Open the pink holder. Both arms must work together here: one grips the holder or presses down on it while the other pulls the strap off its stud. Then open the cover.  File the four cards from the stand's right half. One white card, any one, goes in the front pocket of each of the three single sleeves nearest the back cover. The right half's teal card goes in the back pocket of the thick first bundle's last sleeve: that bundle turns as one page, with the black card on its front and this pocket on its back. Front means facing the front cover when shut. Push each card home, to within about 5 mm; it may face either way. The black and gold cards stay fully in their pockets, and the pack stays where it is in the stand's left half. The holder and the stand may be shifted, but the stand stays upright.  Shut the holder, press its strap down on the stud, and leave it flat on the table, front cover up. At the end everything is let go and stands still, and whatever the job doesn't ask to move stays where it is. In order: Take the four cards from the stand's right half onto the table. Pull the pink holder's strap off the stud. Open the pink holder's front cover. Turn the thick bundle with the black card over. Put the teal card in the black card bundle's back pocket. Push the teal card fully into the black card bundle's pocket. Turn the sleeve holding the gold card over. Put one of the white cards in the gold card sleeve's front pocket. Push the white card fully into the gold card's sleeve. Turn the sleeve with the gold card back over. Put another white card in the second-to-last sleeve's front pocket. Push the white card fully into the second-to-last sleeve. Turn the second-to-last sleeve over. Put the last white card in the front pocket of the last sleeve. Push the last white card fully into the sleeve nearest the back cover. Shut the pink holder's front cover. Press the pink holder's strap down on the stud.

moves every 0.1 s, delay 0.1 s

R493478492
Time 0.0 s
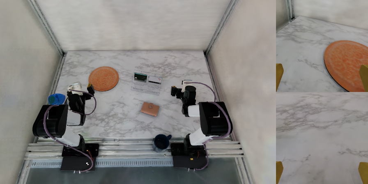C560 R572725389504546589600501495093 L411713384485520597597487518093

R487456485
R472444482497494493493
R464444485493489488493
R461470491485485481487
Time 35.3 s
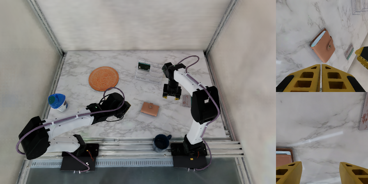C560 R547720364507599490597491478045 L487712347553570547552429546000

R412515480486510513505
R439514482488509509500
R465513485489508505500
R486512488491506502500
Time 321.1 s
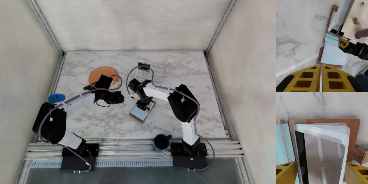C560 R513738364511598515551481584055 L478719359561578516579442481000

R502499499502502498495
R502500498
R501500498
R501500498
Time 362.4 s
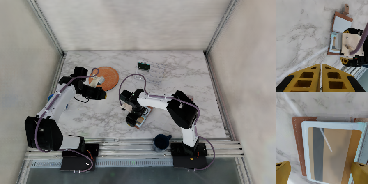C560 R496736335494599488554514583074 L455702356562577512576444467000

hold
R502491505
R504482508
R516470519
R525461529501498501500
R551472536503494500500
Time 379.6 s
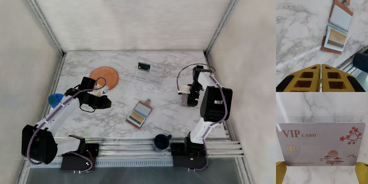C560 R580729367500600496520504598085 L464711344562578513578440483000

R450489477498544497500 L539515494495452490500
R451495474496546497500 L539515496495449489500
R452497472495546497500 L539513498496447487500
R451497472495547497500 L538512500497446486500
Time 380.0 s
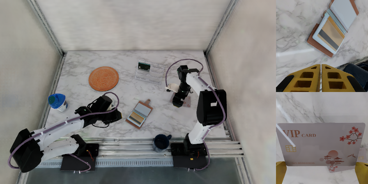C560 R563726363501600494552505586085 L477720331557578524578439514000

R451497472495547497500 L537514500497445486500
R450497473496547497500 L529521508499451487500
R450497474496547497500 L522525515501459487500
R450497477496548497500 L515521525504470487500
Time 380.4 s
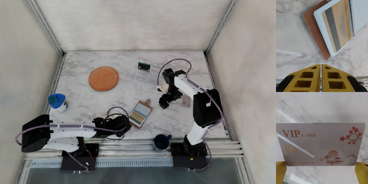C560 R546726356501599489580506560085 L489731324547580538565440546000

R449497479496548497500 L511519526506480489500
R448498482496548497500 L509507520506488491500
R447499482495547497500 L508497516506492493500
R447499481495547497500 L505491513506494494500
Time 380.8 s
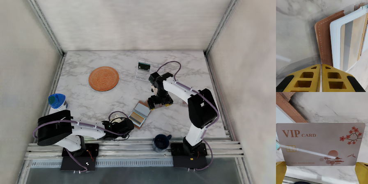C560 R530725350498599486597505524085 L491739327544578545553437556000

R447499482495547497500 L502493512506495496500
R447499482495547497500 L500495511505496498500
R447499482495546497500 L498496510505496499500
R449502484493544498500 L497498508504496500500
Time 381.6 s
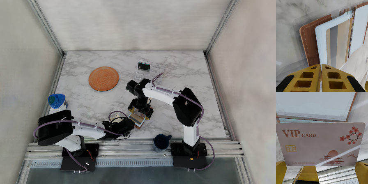C560 R501728338490596474589497454085 L492737330545573552548431555000

R490508503494508506500
R492503502498505504500
R493502501500503503500
R495502502501503502500
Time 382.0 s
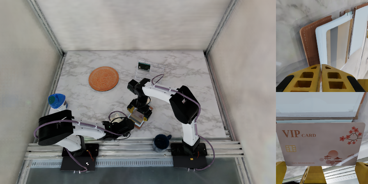C560 R499730338483593467585497447085 L492737330545573552547431555000

R495502502501502502500
R497503502
R499502500
R501502499
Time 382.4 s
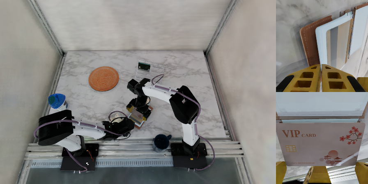C560 R498730339481593468584499446085 L492737330545573552547431555000

R502502498
R502501498
hold
hold
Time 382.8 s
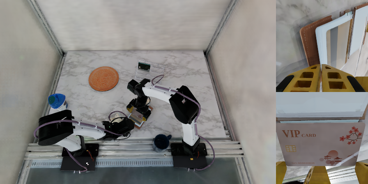C560 R498730338481593468584499446085 L492737330545573552547431555000

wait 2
R499501499499500501500 L500502499
R499503499498499502500 L500503499
R498505499497499502500 L500505499
R498507499496499503500 L500506499
R499507500497499502500 L501506500
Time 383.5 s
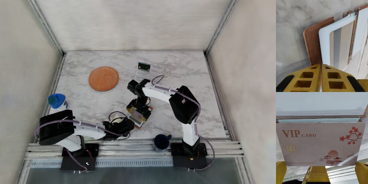C560 R497731338480592467584499445085 L492739330544573552548432555000

R500507500497499501500 L502506500
R501506501 L502505500
R501505501 L500505499
R501505501 L499505498
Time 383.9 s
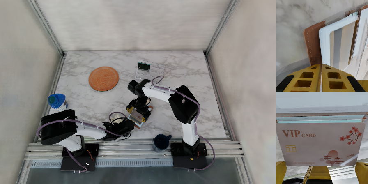C560 R497731337478591465584499445085 L492739331545572553546430555000

R501505501 L498505498
R501504501 L498505498
R500502501 L498505498
L498505498
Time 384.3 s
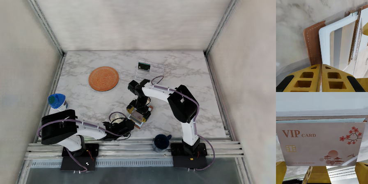C560 R497732337479591464584498446085 L492739331546572553546430555000

L498505498
L498505498
R500500502 L498505498
R500500503 L498505498
R501500503 L498505498
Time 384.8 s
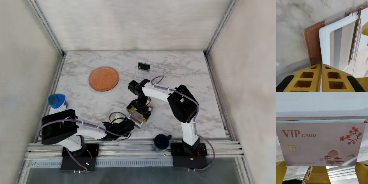C560 R498733338479591464584498446085 L493739331546572553546430555000

R501500503 L497505498
R500500503 L497505498
R501500503501499500500 L497505498
R501501504 L498505498
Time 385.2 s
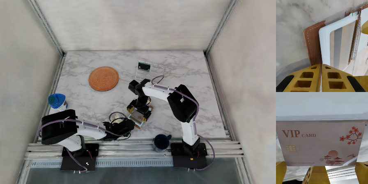C560 R498733338479591463584498446085 L493739331546572553546430555000

R501500504 L498505498
R500500504 L497505498
R500499503 L497505498
R499499503 L497505498
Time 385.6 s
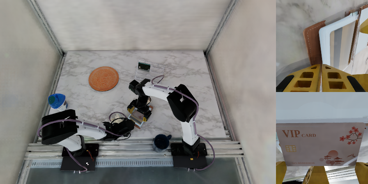C560 R498734338479591463585498447085 L493739331546571553546430555000

R499498503 L497505498
R499498503 L497505498
R499498503 L497505498
R499498503 L497505498
R499498502 L497505498
L497505498
L497505498
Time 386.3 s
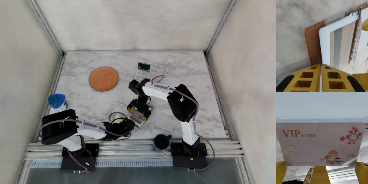C560 R498733339479591464585499447085 L493739331546571553546430555000

L497505498
L497505498
R502500501 L497505498
R503501502 L497505498
R503501503 L497505498
R503501503 L497505498
R503501503501499499500 L497505498
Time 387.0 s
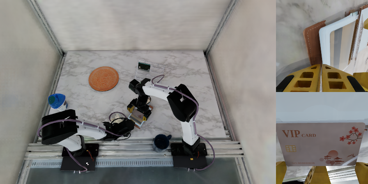C560 R498733340479591464585499447085 L493739331546571553546430555000

R504502503502499498500 L497505498
R505503503502499498500 L497505498
R505503504503499498500 L497505498
R506503505504499497500 L497505498
R506504506505499496500 L497505498
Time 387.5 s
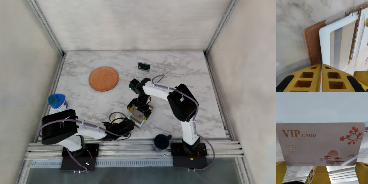C560 R498733340479591465585499447085 L493739331546571553546430555000

R506504506505499497500 L497504498
R505503505504500497500 L498503498
R505503505504500497500 L498503498
R505503505504500497500 L498503498
R505503505504500497500 L498503498
R505503505504500497500 L498502498
R505503505504500497500 L498502498
R505503505504500497500 L498502498
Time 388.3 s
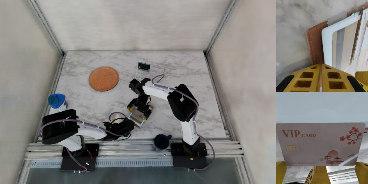C560 R499733341480592466585499447085 L493740331546572553546430555000

R505503505504500498500 L498502498
R505502505503500498500 L499502498
R505502505503500498500 L499502498
R505502505503500498500 L499501499
R505502505503500498500 L498501499
R505502505503500498500 L498501499
R505502505503500498500 L498501499
R505502505503500498500 L498501499
R505502505503500498500 L498501499
R505502505503500498500 L498501499
R505502505503500498500 L498501499
R505502505503500498500 L498501499
R505502505503500498500 L498501499
R505502505503500498500 L498501499
R505502505503500498500 L498501499
R505502505503500498500 L499501499
R505502505503500498500 L499501499
R504502504503500498500
R503502502503500498500
R502502501503500498500
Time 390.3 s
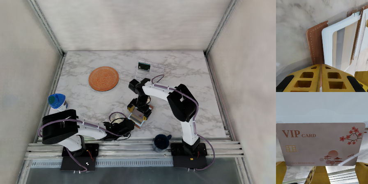C560 R499734341480592466585499447085 L493740331546572553546430555000

R501502500503500498500
R501502498503500499500
R500501497
R500501497503500499500
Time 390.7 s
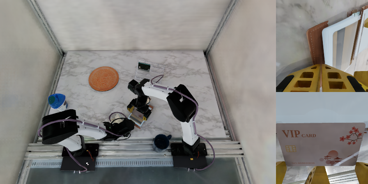C560 R499734340482593468585498447085 L492740331546572553546430555000

R500501497504500499500
R500502497504500499500
R500501497504501499500
R499501497504501499500
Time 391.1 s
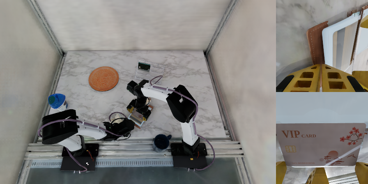C560 R499735340485594470585497448085 L492740331545572553546430555000

R499501497504501499500
R500500497503501500500
R500499497
R500498497
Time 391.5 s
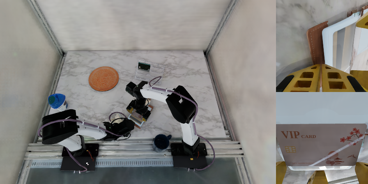C560 R498736340487595473585497448085 L492740331545572553546430555000

R500498497
R500498497
R500498497
R499497497
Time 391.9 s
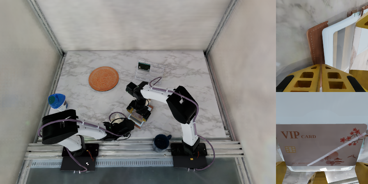C560 R499736340486596475585498447085 L492740331545572553546430555000

R499497496
R498497496
R498497496
R498497496
R498497496
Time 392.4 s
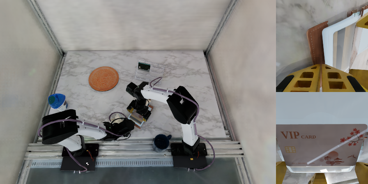C560 R499736340487596476585499447085 L492740331545572553546430555000

R499497497
R499497497
R499498497
R499498497
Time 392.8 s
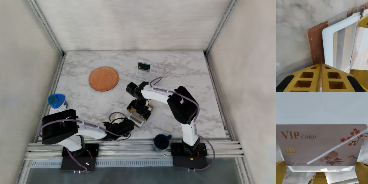C560 R499736340486596476585499447085 L492740331545572553546431555000

R500499497
R500499497
R500499498
hold
